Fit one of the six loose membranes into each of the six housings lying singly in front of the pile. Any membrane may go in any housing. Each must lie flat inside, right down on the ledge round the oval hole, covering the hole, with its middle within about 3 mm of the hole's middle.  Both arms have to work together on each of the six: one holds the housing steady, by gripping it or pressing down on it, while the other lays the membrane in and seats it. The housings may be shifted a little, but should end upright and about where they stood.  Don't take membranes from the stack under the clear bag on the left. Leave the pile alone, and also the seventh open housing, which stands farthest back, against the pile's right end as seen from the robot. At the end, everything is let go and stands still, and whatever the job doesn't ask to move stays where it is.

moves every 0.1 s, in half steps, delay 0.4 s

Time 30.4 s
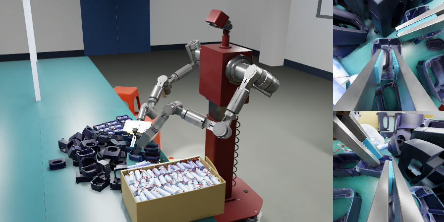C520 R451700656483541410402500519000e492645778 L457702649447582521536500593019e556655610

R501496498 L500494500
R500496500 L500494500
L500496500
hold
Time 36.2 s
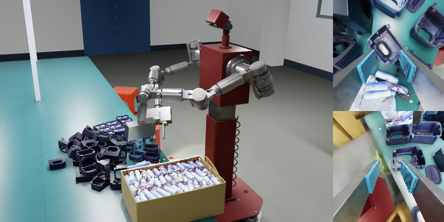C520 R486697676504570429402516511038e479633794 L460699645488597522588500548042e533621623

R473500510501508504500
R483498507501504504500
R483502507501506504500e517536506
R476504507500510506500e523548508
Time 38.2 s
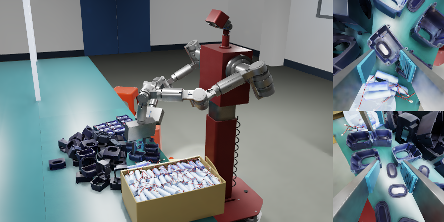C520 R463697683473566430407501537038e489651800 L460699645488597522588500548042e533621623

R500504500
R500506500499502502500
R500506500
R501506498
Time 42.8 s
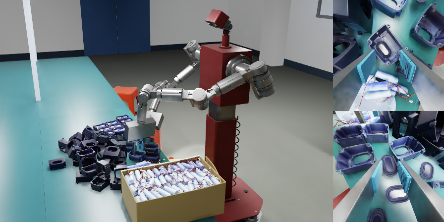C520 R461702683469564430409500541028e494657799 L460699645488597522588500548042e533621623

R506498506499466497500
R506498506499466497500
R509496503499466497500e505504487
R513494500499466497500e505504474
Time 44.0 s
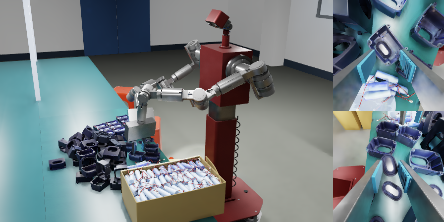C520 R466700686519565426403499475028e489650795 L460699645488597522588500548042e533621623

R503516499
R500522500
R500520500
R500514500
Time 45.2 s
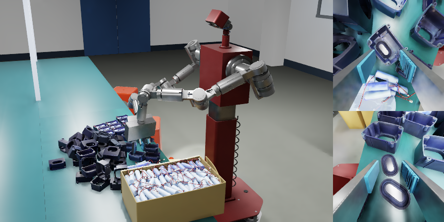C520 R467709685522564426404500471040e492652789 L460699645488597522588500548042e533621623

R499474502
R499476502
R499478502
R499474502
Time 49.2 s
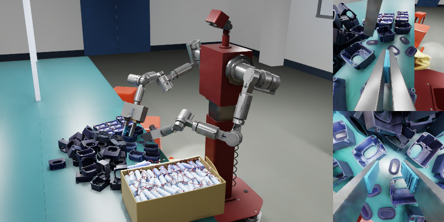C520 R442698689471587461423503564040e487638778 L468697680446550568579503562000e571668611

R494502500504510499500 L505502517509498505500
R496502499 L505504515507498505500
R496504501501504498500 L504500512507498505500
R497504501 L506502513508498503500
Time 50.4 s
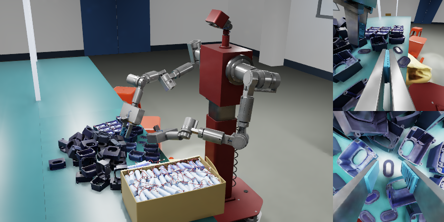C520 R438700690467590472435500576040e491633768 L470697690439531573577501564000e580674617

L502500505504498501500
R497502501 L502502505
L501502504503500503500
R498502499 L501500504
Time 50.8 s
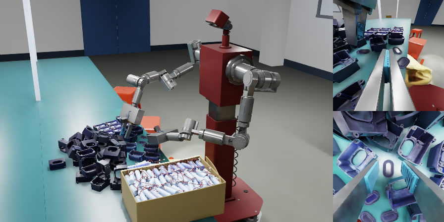C520 R437700690467590473436500577040e492634767 L471698691438529573576501565000e581674618

R498504499 L502500505504498501500
L502502505
hold
R500502500 L498498499502500501500
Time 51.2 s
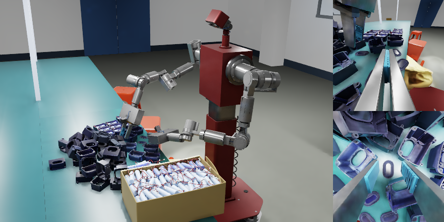C520 R437700690467590473436500577040e492634767 L471698692437526573576501565000e582675619

R502504501 L498496499
R502504501 L496496499
R500506500 L496498499
hold
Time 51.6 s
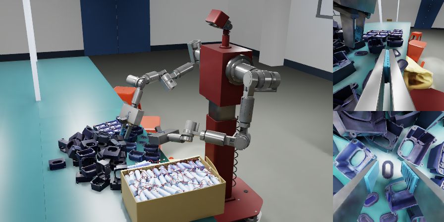C520 R437701690467590473436500577040e492633767 L471698692436525573575501566000e582676620

hold
hold
hold
R504508499
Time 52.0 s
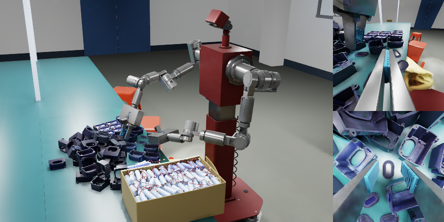C520 R437701690467590472436500577040e492634767 L471697692436524573575500566000e582675620

R508516501 L500498500
R508522501
R504524499
R501524498
R500524500
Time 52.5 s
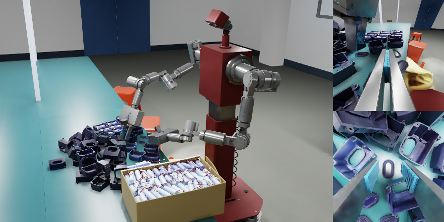C520 R437703690467590472436500577040e492635767 L471697692436524573575500566000e582675619

R500516500
R500512500
R500508500
R502506501
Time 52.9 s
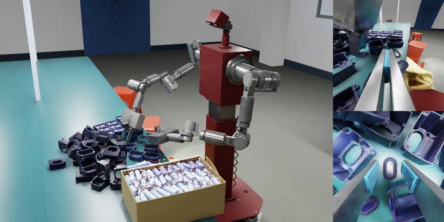C520 R438707690467590472436500577040e494636766 L471697692436524573575500566000e582675619

R500504500500502500482
R500504500500502500482
R500502500500500500492
R500502500500500500493
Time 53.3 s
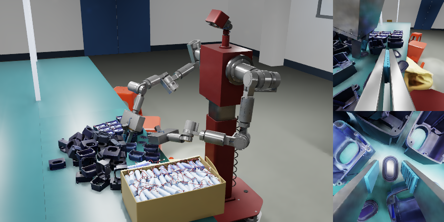C520 R438710690467590472436500577040e494637766 L471697692436524573575500566000e582675619

R499500502500500500493
R499498504
R499488502
R498478499
R501474498
R501480498
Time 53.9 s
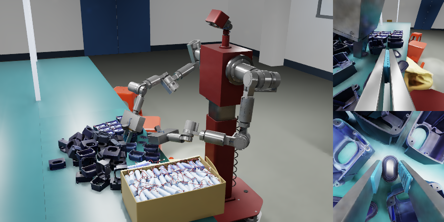C520 R438710690466590473436500577030e495637766 L471697692436524573575500566000e582675619

R500480500
R500474500e487484508
R498472499e485482507
R499476510
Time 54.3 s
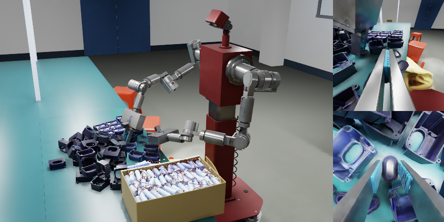C520 R439707689467590473436500577029e494636766 L471697692436524573575500566000e582675619

R504480518
R501490515
R502498518
R507498524
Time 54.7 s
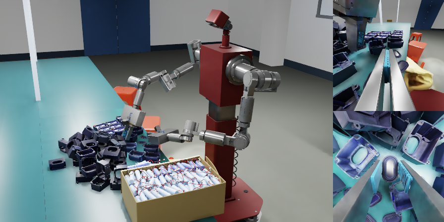C520 R439701690467590472436500577029e492634768 L471697692436524573575500566000e582675619

R505498527
R505500527
R507500528
R507500528500498500490
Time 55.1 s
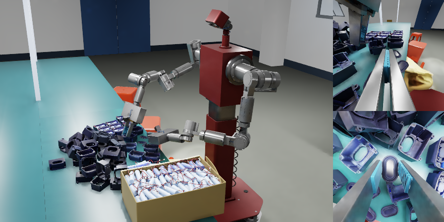C520 R440699693467590472436500577029e489635772 L471697692436524573575500566000e582675619

R507498528
R507498528e505526523
R508498526e509528518
R508500526
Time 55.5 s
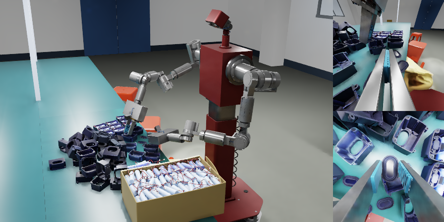C520 R441698698467590472436500576030e487639778 L471697692436524573575500566000e582675619

R507500528
R507500528
R507500528 L492500510
R508500526 L484502520
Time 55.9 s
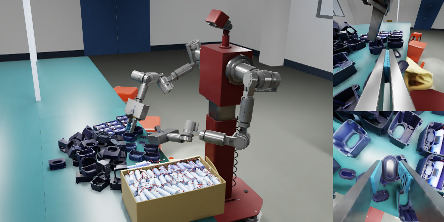C520 R443698704467590472435500576030e487643783 L471697692436524573575500566000e582675620

R508500526501498498490e509522518 L483500524
R505500517e510518508 L489498513
R507500517 L489500513
R508498524 L483500517
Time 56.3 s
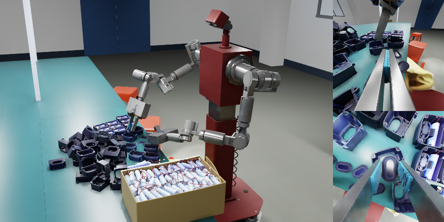C520 R445698709467590472435500576030e487646789 L470697693436524573575500566000e581675620

R507500528 L482498521
R508500526 L482498521
R507498528 L482500521
R507498528 L482500521
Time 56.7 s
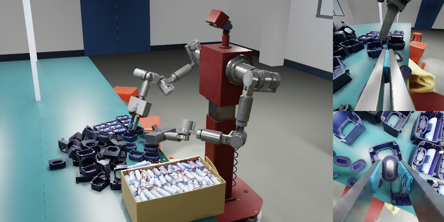C520 R447697713468590472434500575030e488649792 L467697697436524573575500566000e578675623

R507500528 L482498521
R508500526 L481498523
R508500526500498500490 L482498521
R507502522 L480496521
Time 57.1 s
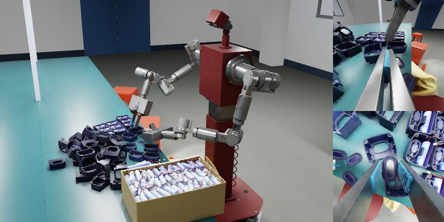C520 R448697718468590472434500575030e489651796 L463697701436524573575500566000e574674627

R504506518 L478498520
R504508514 L481498519
R501512509 L483498519e474484501
R498516506 L480498521e472482501
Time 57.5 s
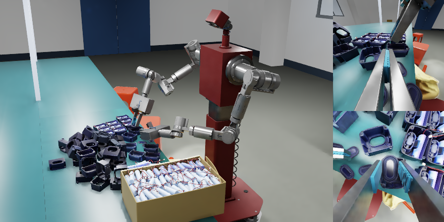C520 R450697724468590472434500575030e489652801 L459697706436524573575500566000e569672631

R499516504 L483498519
R499508502 L490498509
R499504502 L492498512
R499504502 L486500514
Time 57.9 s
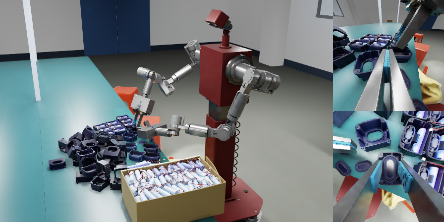C520 R451699727468590471433500575030e490654804 L455697710436524573575500566000e564670633

R500504500 L486498516
L488498515e478484501
R500502500 L492500510e484486492
L493498508
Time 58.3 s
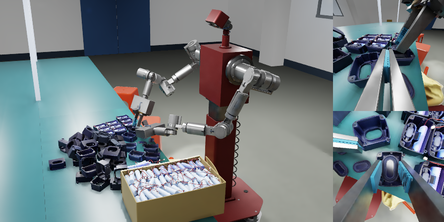C520 R450700727468590471434500575030e491655805 L453697713436524573575500566000e561667635

L493500508
L492498510
L492498510
L493500508
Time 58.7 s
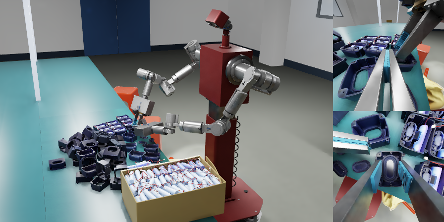C520 R450701727468590471434500575030e491655805 L450697716436524573576500566000e557665636

L494500506e485488499
L494500506e486488497
L494498506
L496500505
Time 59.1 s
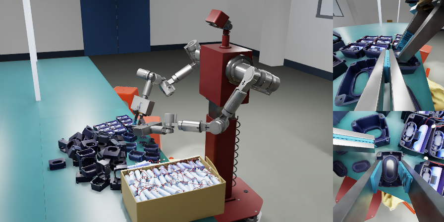C520 R450701727468590471434500575030e491655805 L449697717436524573575500566000e556663638

L498500506
L499502504
L497502503
L497502503
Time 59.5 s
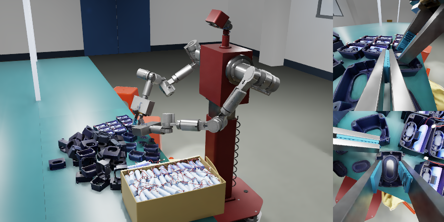C520 R450701727468590471434500575030e491655805 L447697719436524573575500566000e554662639

L497502503e489490496
L498502506e489488496
L497500503
L497500503
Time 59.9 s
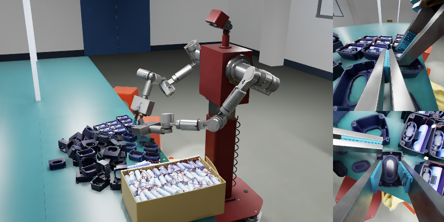C520 R450701727468590471434500575030e491655805 L447697719436524573575500566000e553661640

L499502504
L499502504
L499504502
L500504500
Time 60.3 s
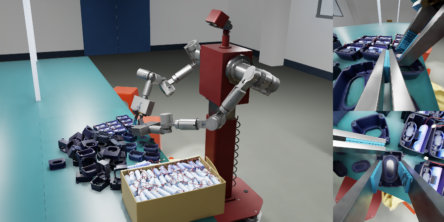C520 R450701727468590471434500575030e491655805 L446698720436524573575500566000e552660640

L500502500
hold
Le493494495
Le493492495
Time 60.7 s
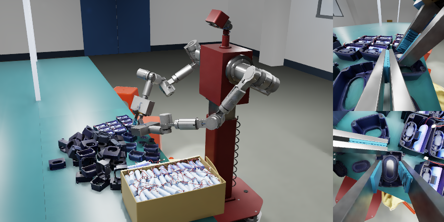C520 R450701727468590471434500575030e491655805 L446698721436524573575501566000e551659641

hold
hold
hold
hold
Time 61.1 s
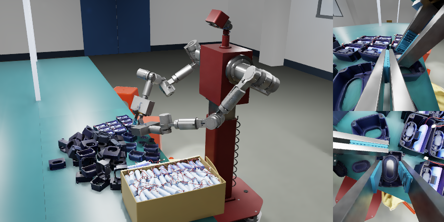C520 R450701727468590471434500575030e491655805 L446698722436523574576500565000e551659642

R503500499 L501506496502500501500
R503502497 L503512492
R503502497500498500490 L503512491502498501500
R505502498 L503510492
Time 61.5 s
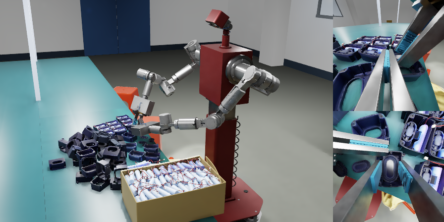C520 R450701727468590471434500575030e491655805 L446698721436523573576500566000e551659641

R502506501 L501508496
R499510504 L498502499
R499510504 Le492494493
R499506502 L499502502e493494489
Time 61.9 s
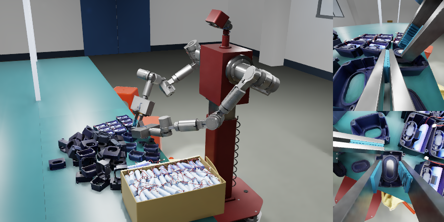C520 R450701727468590471433500575030e491655805 L446701719435523573575501566000e552659642

R499506502
R500508500 L500502500
R500508500 L500504500
R500506500
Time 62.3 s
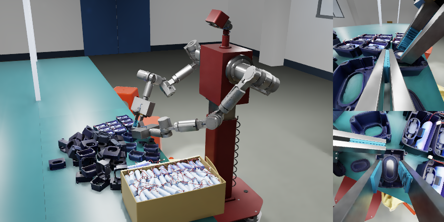C520 R451703727468590471433501574030e492656805 L447701720436522573575500566000e551659643

R500506500 L500502500
R500506500 L500502500
R502506501 L500504500
R502504501
